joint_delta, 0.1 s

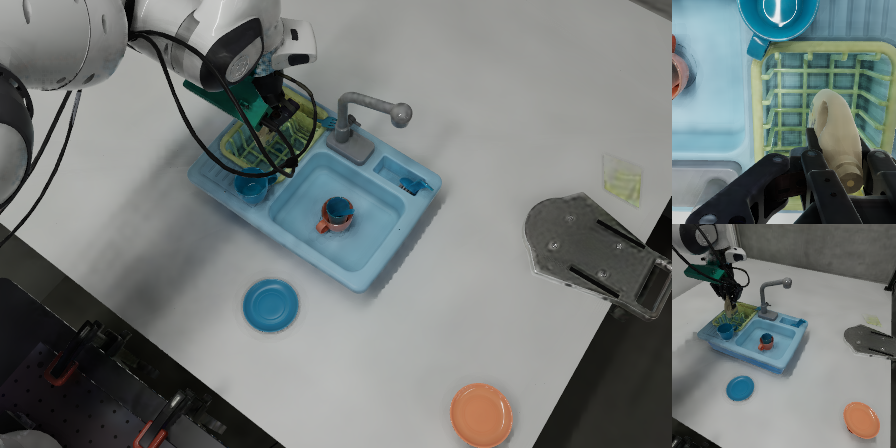R joints 14 39 -9 -100 8 137 3, 655 66 177, -2 0 -100, 2 100 0, 25. Camera 234 -368 1066, 34 23 -91, 57 -82 0

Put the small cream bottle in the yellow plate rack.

R500516502518499507502476
